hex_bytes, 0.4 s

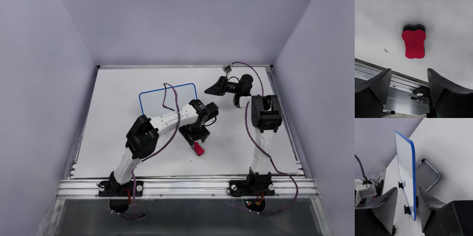R 157 820 629, -98 -3 18, 9 76 64, 34. L 94 879 356, -4 100 -3, 82 5 57, 58. Camera 959, 0 87 49, 100 0 0

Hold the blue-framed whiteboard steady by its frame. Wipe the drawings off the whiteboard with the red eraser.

7F97FD81080080080097780180A7EC7F77FB80052F
